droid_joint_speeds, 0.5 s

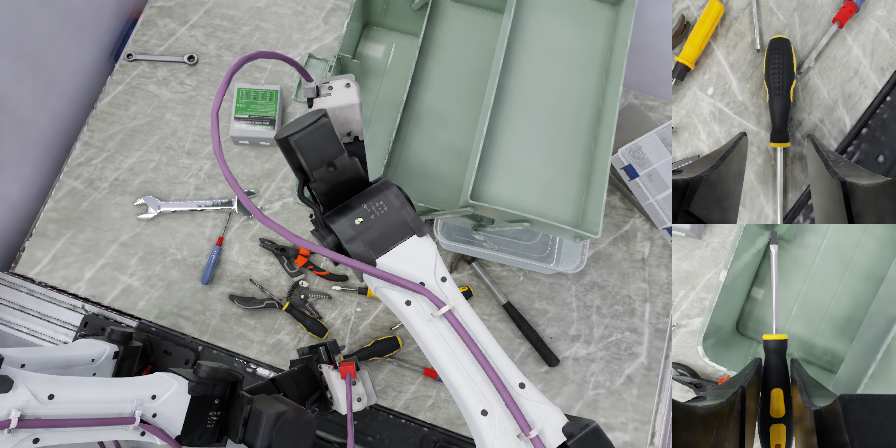R joints 52 120 112 -47 18 17, 352 72 170, 59 24 -77, 45 -89 7, 21. L joints -84 81 29 14 -27 -19, 101 -27 64, 52 -65 -55, -78 -62 -1, 44. Camera 160 16 763, 20 6 -98, 33 -95 1

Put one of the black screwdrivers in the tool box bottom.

[-0.03, 0.34, 0.16, 0.10, 0.16, 0.18, 1.00, 0.00, 0.00, 0.00, 0.00, 0.00, 0.00, 0.50]
